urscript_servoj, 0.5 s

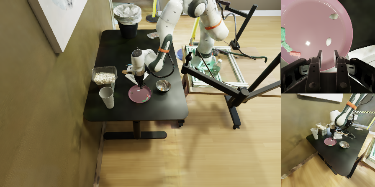R joints 23 37 4 -117 -4 151 -7, 505 265 48, -7 -1 -100, 58 -82 -3, 29. Camera 464 1075 1037, 3 -60 -80, -100 -5 0
servoj([0.4039, 0.6426, 0.0674, -2.0461, -0.0624, 2.6296, -0.1167])
rq_move(173)

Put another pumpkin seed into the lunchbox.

servoj([0.3904, 0.7229, 0.0804, -1.9701, -0.0576, 2.6455, -0.1508])
rq_move(171)
